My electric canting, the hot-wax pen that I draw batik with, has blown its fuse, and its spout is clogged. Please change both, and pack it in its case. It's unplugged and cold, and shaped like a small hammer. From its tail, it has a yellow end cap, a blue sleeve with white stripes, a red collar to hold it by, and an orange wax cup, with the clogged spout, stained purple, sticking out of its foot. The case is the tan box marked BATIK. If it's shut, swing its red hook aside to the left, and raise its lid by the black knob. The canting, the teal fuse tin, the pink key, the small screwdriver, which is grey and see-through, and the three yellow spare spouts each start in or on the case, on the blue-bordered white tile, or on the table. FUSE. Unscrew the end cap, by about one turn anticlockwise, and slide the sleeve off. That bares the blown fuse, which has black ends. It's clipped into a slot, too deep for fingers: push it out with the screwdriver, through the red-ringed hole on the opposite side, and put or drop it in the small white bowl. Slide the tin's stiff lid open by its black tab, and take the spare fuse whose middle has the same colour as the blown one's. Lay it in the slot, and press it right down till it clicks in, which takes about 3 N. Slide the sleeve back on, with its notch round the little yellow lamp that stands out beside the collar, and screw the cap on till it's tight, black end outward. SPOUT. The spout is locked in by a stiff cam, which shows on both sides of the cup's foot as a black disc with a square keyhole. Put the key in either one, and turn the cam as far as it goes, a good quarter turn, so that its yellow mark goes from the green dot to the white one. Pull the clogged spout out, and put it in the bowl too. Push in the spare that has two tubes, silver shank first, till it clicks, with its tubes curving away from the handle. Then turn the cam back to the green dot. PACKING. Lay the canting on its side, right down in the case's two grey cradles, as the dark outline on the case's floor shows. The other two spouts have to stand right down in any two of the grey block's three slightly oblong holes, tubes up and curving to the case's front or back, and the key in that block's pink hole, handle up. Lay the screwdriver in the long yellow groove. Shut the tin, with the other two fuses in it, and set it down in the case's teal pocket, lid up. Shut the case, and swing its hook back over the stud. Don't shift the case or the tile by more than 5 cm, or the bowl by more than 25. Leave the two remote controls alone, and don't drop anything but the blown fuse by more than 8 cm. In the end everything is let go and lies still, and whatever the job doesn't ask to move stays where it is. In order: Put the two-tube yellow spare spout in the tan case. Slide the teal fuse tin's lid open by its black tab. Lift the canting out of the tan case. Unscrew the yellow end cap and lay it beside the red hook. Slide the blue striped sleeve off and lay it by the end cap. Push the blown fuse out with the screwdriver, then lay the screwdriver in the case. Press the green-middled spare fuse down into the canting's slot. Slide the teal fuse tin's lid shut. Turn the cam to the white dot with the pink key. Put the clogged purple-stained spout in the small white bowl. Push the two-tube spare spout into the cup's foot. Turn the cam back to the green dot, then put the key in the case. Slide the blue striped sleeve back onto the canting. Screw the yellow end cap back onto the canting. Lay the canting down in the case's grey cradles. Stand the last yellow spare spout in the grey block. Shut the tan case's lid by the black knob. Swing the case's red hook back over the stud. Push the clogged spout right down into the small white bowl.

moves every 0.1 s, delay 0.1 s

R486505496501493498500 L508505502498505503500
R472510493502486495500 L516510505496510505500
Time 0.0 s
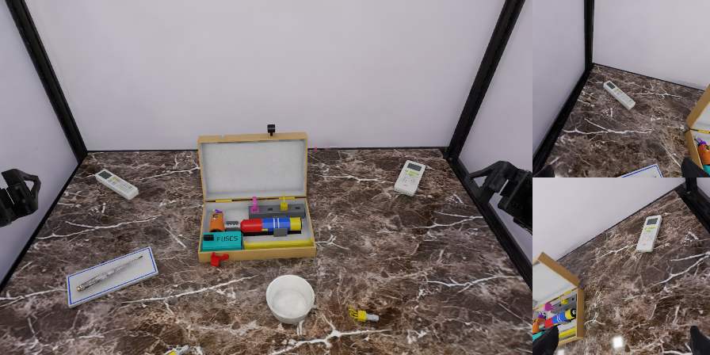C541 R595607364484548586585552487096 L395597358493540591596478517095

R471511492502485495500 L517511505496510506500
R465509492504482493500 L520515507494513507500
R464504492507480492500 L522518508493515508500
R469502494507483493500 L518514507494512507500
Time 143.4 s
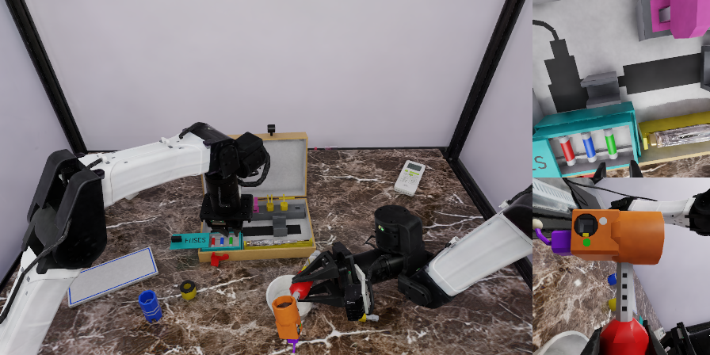C541 R511637335404512475478412542030 L480652381503600509600497496018

R491504500505498500490 L494505501499490503500
R493504502 L495503501500493502500
R494502503 L495502502500495502500
R494500503 L495502502500497502500
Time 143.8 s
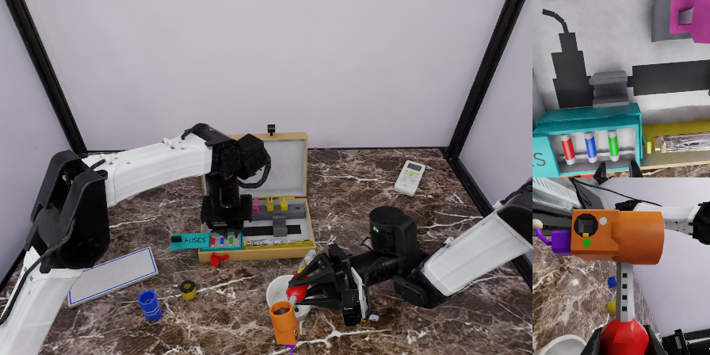C541 R511638335404513474477411539030 L480652381502600508600498502018

R494501503 L496502502500497502500
R495501502 L496502502
R497502501 L498501501
R499503500
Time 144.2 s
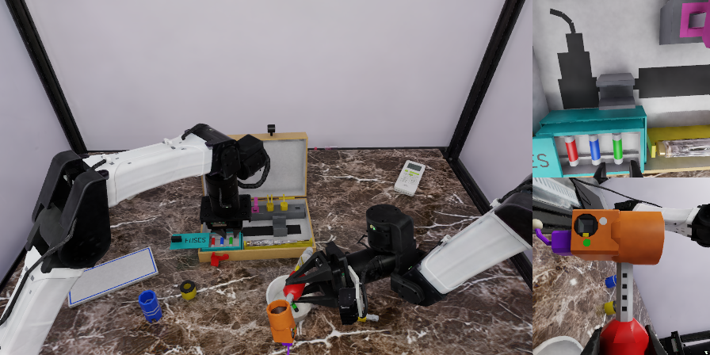C541 R509638335404513474477410538030 L479653381500600508600499504018

hold
hold
hold
hold
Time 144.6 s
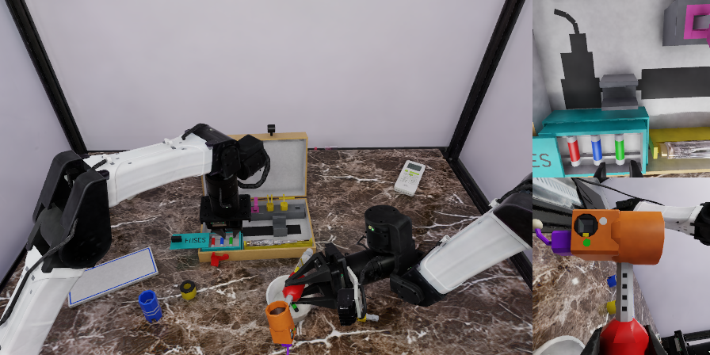C541 R509638335404514474477411538030 L479653382500600508600500505018

hold
L502503499
L504507499501501500500
L504507499
L504510499
L503513499
L503514498
L501516498
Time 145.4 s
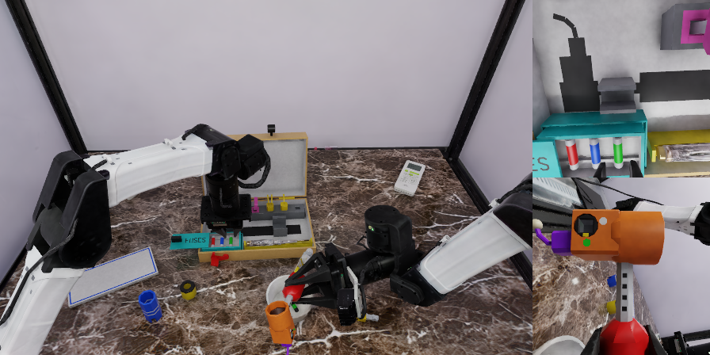C541 R509638335404514474477411538030 L479654382500600509600499505018

L501516499
L500517500
L500514500
L500512500
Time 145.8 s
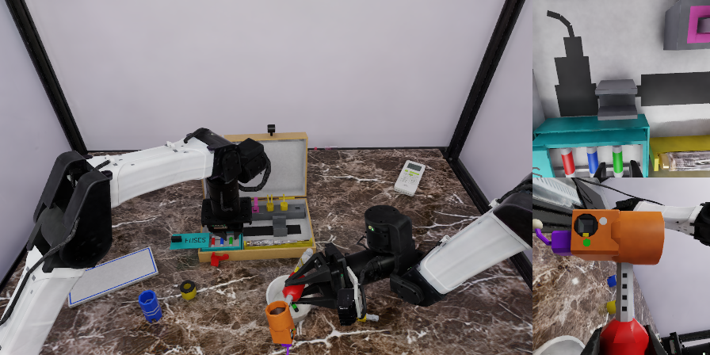C541 R509638335404514474477411538030 L479656382500600509600499505018

L499510499
L499509499
L499509499
L499508499
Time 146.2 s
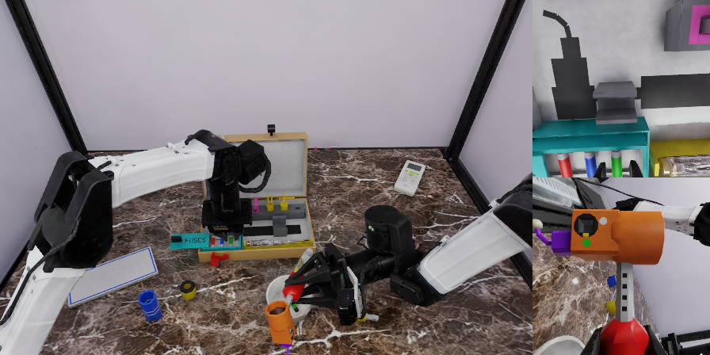C541 R509638335404514474477411538030 L479657382500600510600499505018

L499507499
L499505499
L500502500
hold
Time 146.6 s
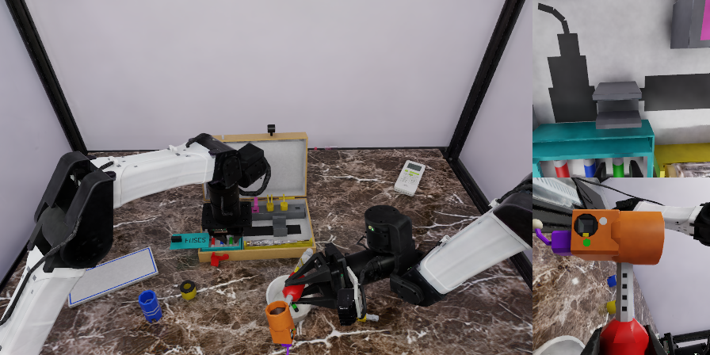C541 R509638335404514474477411538030 L479659382500600509600500505018

hold
L500499500500500500488
L500499500500500500488
L500499500500500500494
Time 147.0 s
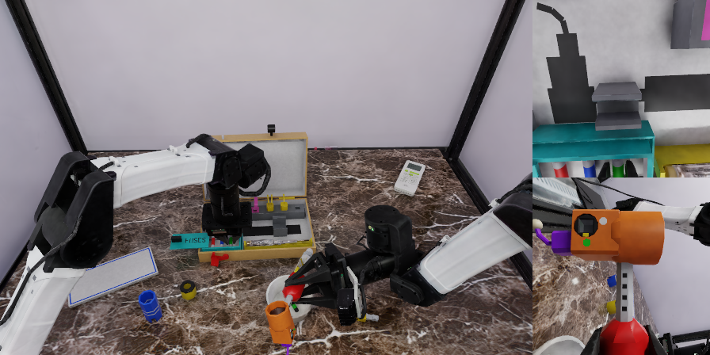C541 R509638335404514474477411538030 L479659382500600509600500505007

hold
hold
hold
L500499500500500500505
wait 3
R496495498504498502490 L500491500
R492490497507496503490 L500482500
R487487495510495505490 L504470494500502499500
R486486494512494506490 L508461488500504499500
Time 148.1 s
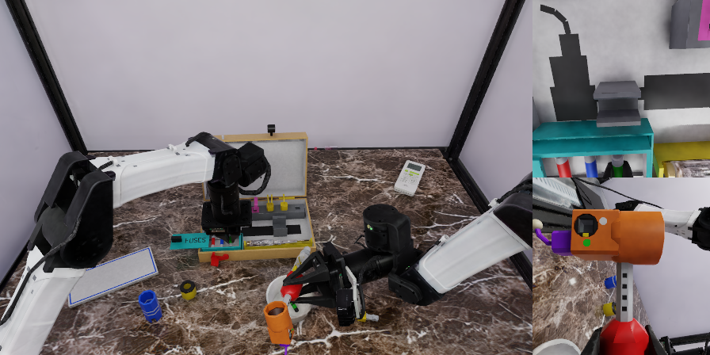C541 R507636335405512472479408532030 L479656383500600510600499505007

R487492492510494505490 L512459477499505498500
R488498493510495504490 L515456469499506498500
R489502494508496503490 L518457465499506497500
R490506495508496503490 L522452461500506495500
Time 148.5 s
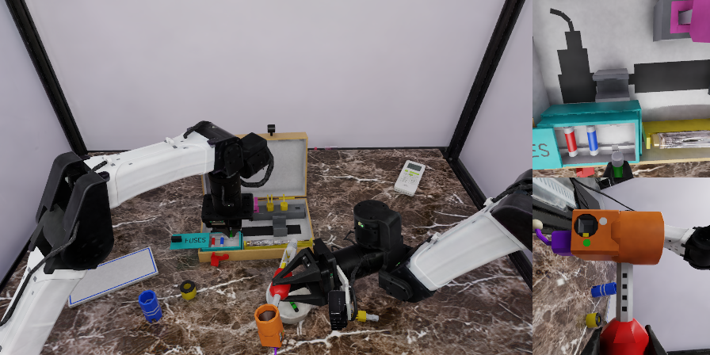C541 R503634333406511468482404522030 L481650378499600508600501500007

R490507497509496504490 L524448460501505493500
R491508498509496505490 L522449462501504492500
R492509498509496505490 L523451460501503492500
R493508496510495505490 L524455458500502492500
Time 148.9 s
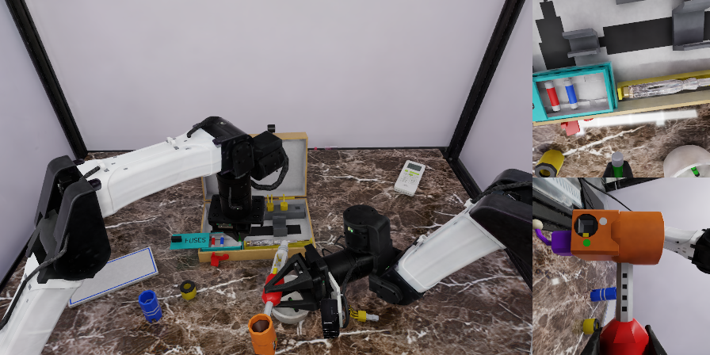C541 R500638332407511466483402515030 L487641369501600509600499493007

R494507496510495505490 L522459459500502493500
R494506495510495506490 L523464458500502492500
R495507496509495506490 L521468461500501493500
R496507496508495505490 L518471465500501492500
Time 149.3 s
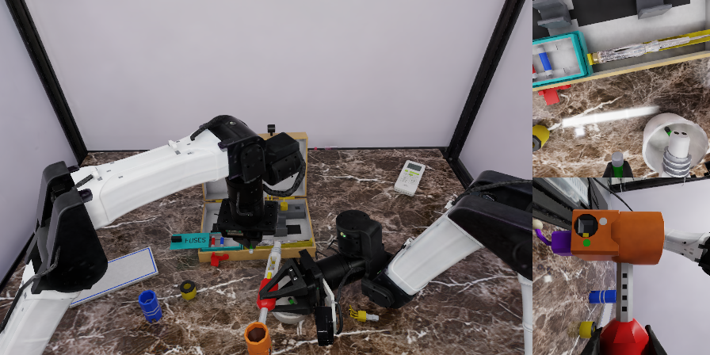C541 R497641332407510464487401506030 L494636359504600509599497489007

R496505496507495504490 L516474469499500493500
R498501497505496503490 L511476477499499493500
R499499497503497502490 L508482483499499494500
R501500497502498501490 L507486486500499494500
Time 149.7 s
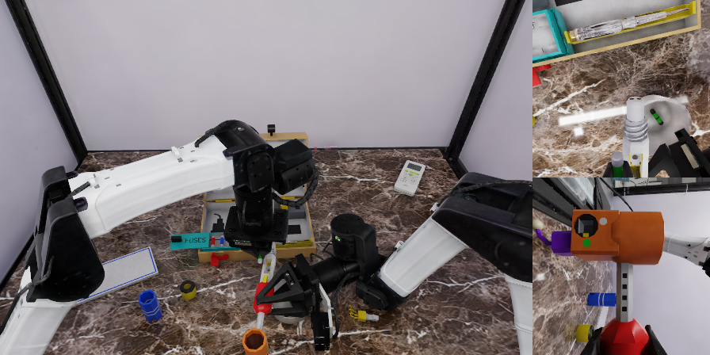C541 R496642331408509462490401500030 L497635354505600508599496487007

R501500497 L506489487500499494500
R501500497 L507492487500499494500
R501500497 L509492487500499493500
R501500498 L511491488501499493500
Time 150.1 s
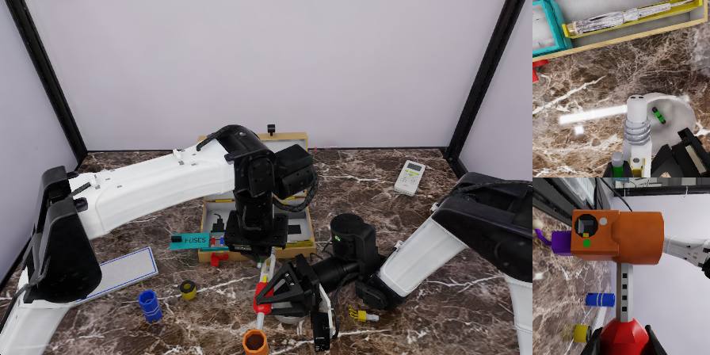C541 R496642331408510461490400499030 L496637353504600507599497487007

R501500498 L511491488501500492500
L512490489501500492500
L512490490501500492500
L513488491500500493500
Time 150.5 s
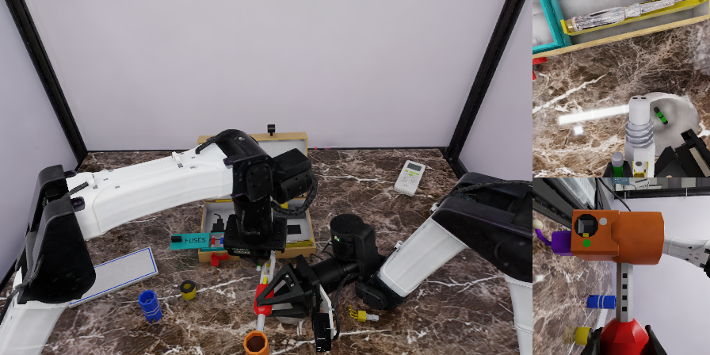C541 R496642331409510460490401499030 L496638352504600508599497487007

L513488491500500493500
L513488491500500493500
L513488491500500493500
L512488491500500493500
L512489492500500493500
